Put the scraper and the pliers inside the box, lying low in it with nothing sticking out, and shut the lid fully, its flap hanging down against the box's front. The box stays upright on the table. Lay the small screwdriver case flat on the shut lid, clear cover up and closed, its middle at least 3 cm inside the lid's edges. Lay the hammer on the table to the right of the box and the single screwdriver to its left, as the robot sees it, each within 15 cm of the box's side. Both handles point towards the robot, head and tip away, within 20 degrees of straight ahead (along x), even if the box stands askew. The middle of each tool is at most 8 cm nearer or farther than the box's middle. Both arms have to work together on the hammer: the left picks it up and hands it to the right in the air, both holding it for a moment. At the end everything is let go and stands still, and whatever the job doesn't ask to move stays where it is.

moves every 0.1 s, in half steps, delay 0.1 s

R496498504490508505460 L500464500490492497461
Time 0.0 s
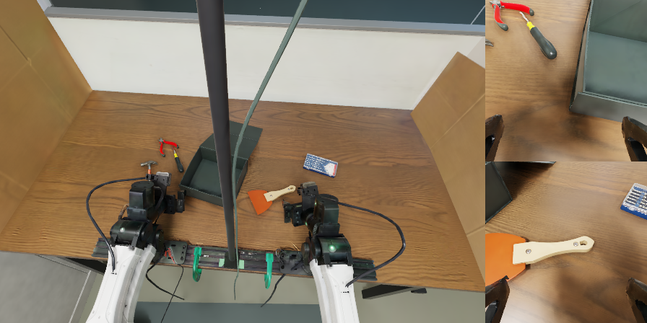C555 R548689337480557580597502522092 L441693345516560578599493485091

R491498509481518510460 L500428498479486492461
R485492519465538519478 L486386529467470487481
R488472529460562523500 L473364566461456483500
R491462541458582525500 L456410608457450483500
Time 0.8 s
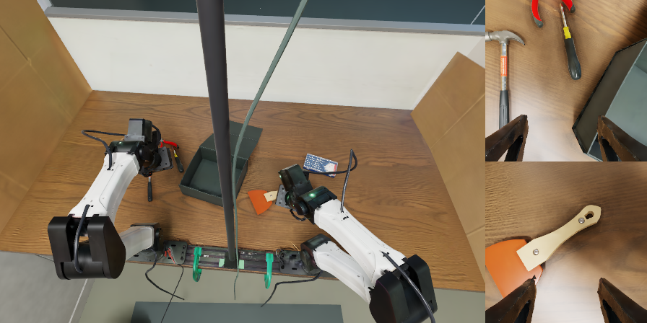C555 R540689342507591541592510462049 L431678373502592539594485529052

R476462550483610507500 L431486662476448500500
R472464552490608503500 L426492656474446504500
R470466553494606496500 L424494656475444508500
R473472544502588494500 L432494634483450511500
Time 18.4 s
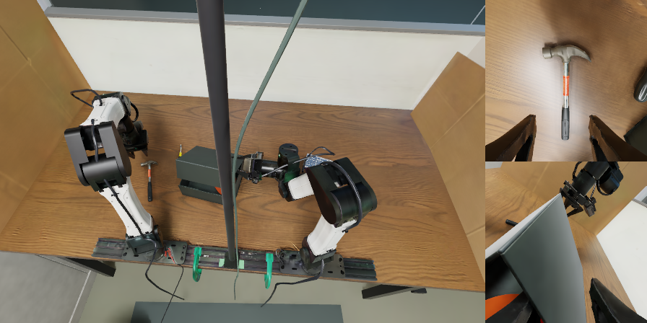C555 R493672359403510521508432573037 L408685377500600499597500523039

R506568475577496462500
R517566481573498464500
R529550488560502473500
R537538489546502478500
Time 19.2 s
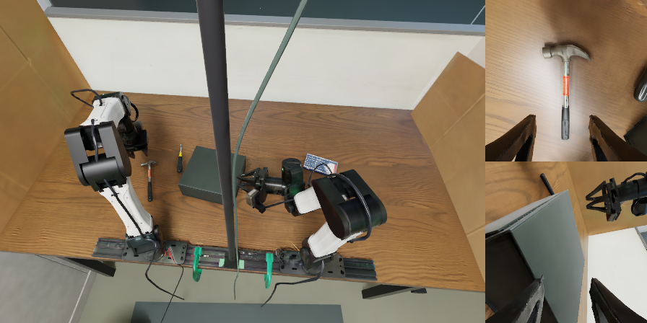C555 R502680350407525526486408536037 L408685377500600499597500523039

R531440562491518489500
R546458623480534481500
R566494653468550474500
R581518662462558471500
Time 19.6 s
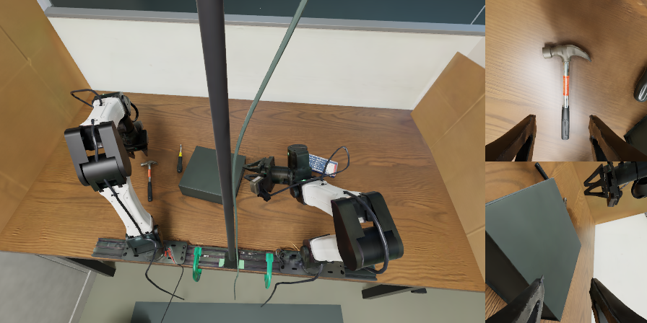C555 R507673362412535533484414548037 L408685377500600499597500523039

R601538655455564467500
R616544647453566466500
R633544630449568462500
R646544617447568460500
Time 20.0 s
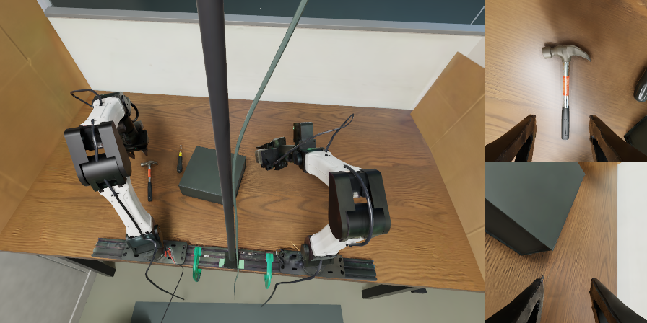C555 R524678384436563543490437577037 L408685377500600499597500523039

R662542595447568458500
R673542579446568456500
R683540550442564454500
R685536531440562455500
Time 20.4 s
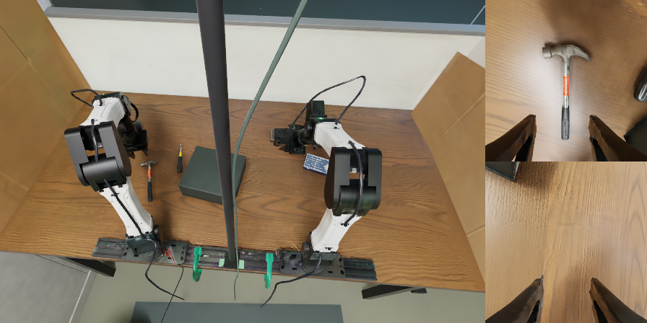C555 R548681393465587534506466594037 L408685377500600499597500523039

R687528505440556453500
R686520487440552453500
R665516479446544456500
R647514476455538459500
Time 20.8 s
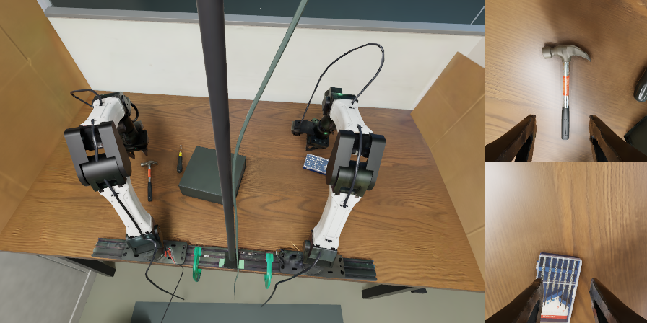C555 R573680390489599509525494597037 L408685377500600499597500523039

R599518486470524470500
R560520495482516481500
R534522499489510489500
R524522498492508495500
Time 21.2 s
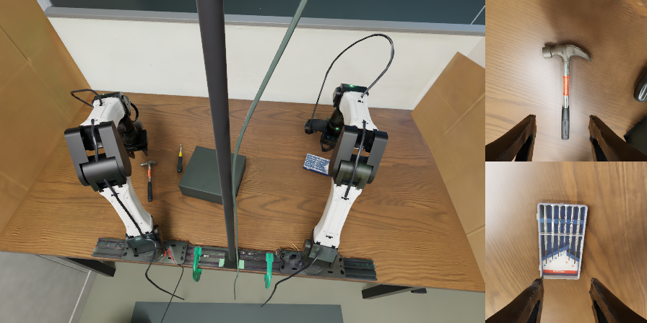C555 R580679389498600503531497595037 L408685377500600499597500523039

R520524498492506497500
R518524499492506497500
R516520499492504499500
R512512499494504498500
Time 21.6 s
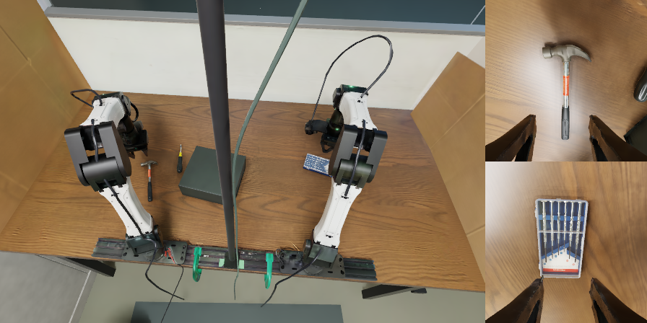C555 R582682389499600500533500594037 L408685377500600499597500523039

R506502500
hold
hold
hold
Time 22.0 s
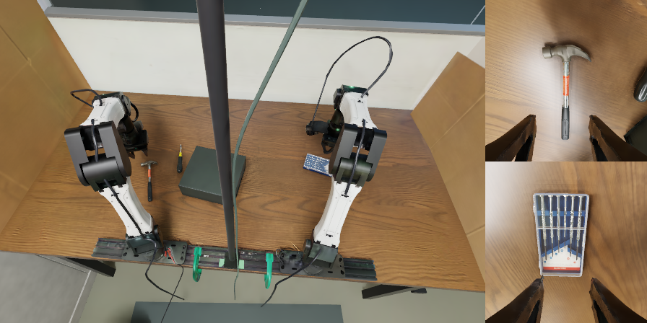C555 R582682389500600499534501594037 L408685377500600499597500523039

R500516496500500500540 L498536502
R502534494500500500540 L496570506
R501550486498502500533 L498612500
R498558478496502502515 L503642484490498497500
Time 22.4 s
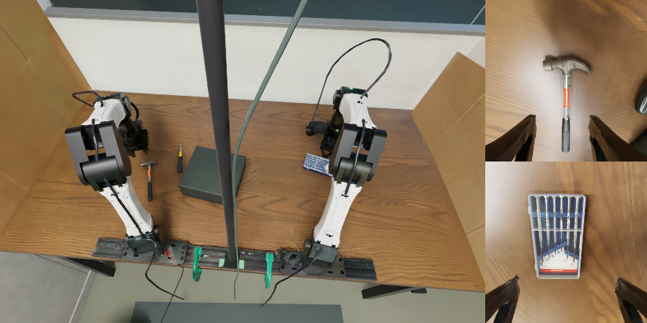C555 R582686390500600500534500594083 L407692381498600504597501523039

R498560478496502502507 L506624475488498497500
R498562478 L508596471490498497500
R498566478 L506556477492500499500
R498570476 L506532479494500498500
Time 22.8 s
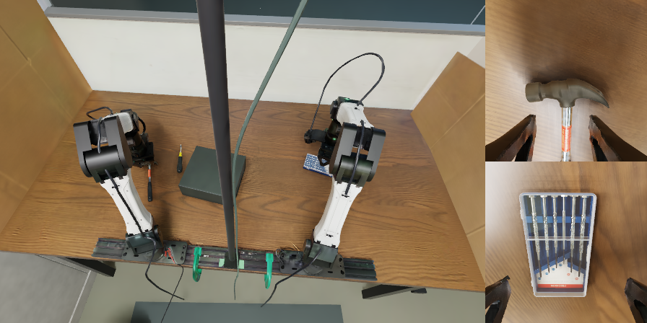C555 R583696389500600501535499594090 L407707380499600501597501523039

R496562478 L507522481494500498500
R494552478494500500500 L507520481
R495548482494500500500 L507520481
R495546482494500502500 L507520481
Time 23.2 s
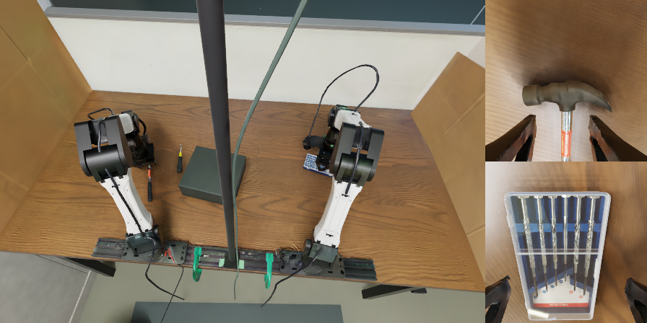C555 R583703388500600502535498594090 L407708379499600500597501523039

R493536483494500502500 L505516486
R492528481492500503500 L503510492
R495520482 L502506496
R495518484
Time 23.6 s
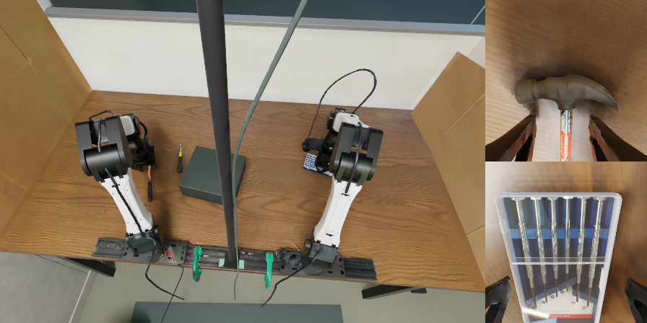C555 R583705388500600501535499594090 L408710378500600499597500524039

R495516484
R495516484
R495514486
R497510492
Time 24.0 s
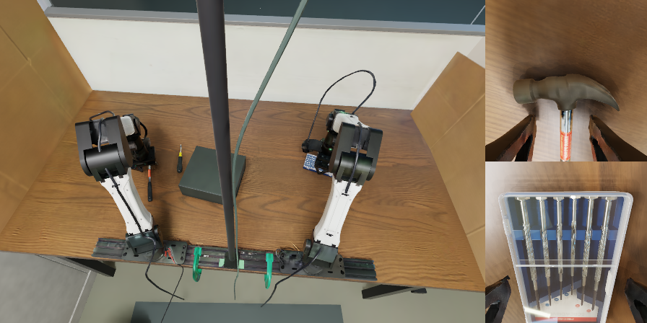C555 R583706386500600499535501594090 L408710378500600499597500524039

R498506498
hold
hold
hold
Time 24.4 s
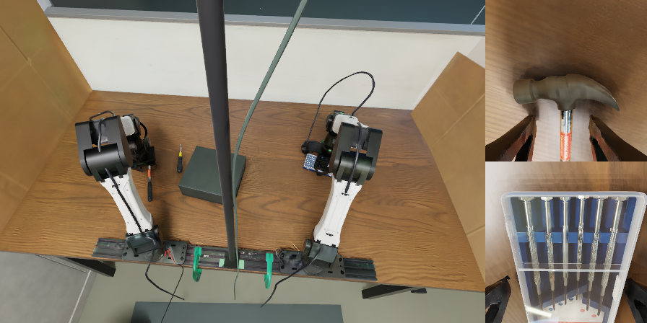C555 R583707386500600499535502594090 L408710378500600499597500524039

hold
R500500500502500500460 L500500500500500500460
R500500500500500500460 L500500500500500500460
R498498498500500500460 L500498500500500500485
R500498498500500500460 L500498500500500500491
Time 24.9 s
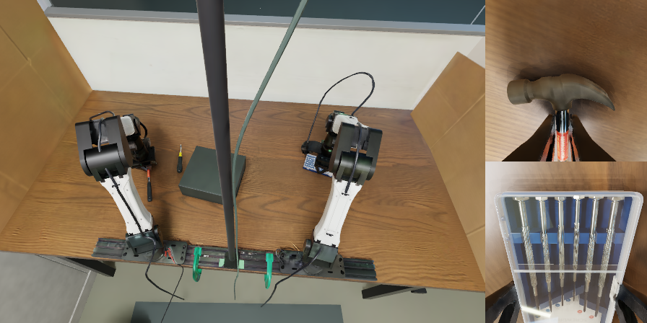C555 R583707386500600499535501594069 L408710378500600499597500524009

R500498498500500500460 L500498502500500500491
R498496498 L500498502500500500491
R500462498 L502464502
R500426500 L504428502500498500491
R484378503 L529384508508482501491
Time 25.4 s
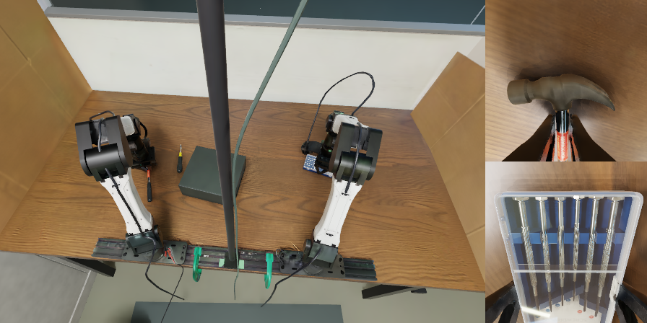C555 R582706382498600492536508593069 L409709374502600492597500524009

R474334528516500495490 L549346530522466504491
R481356538524500494490 L571322538531452506491
R487398541528498494490 L583322538532444503491
R494442529520500496490 L574350528528444502491
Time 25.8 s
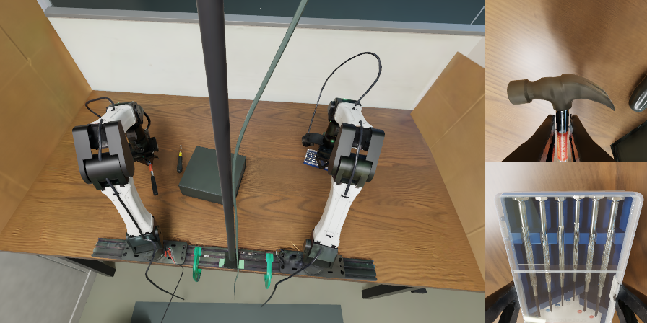C555 R579690383499600494536506593069 L419687375500600497592501540009

R497462518512500497490 L566374521524448498491
R497464518512500497490 L539412517518464499491
R497464518512498497490 L519440515516476499491
R497466516512498499490 L507456513514488499491
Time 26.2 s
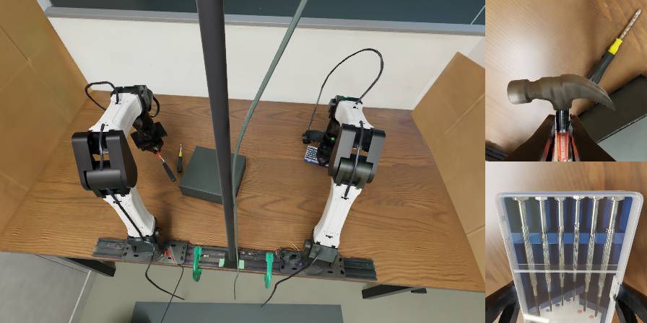C555 R579689384499600496537504593069 L427677377501600502581499558009

R497470512510498499490 L507460509512494499491
R499478508508498499490 L507460509512498501491
R496488504 L505460510514500501491
L505466510512502501491
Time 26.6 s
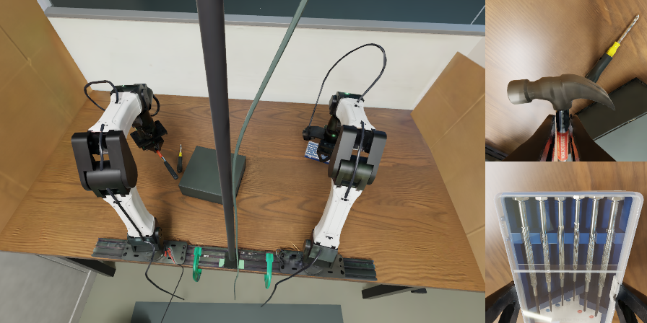C555 R579685385500600500536500593069 L427675378500600503580498560009

L502476506508502499491
L502490504
hold
hold
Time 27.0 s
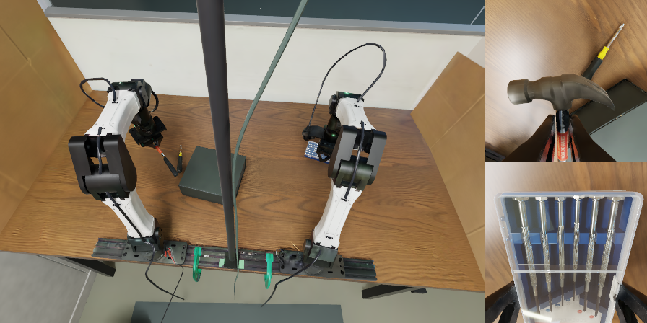C555 R579685385500600500536500593069 L427672379500600507580495560009

hold
R490470499
R478438496
R431424493
R387428493506502500490
R356438483
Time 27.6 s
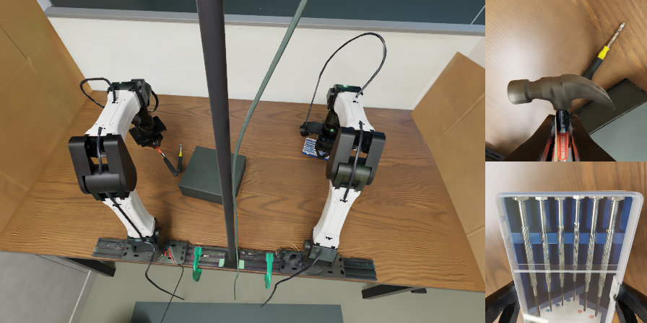C555 R569675383500600498532502595069 L427672379500600507580496560009

R352446482502508500490
R356454479502514500490
R358460479502516502490
R356470477502516502490
